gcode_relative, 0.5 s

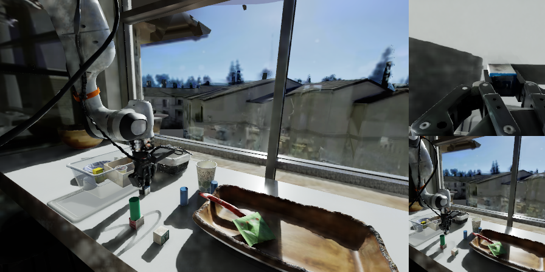R 527 111 20, 0 0 -100, -99 -17 0, 30. Camera 89 -414 389, 84 49 -22, 51 -86 2

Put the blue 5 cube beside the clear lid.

G91 G1 X-1.0 Y0.4 Z9.2 A0.0 B0.0 C0.0 S0.0
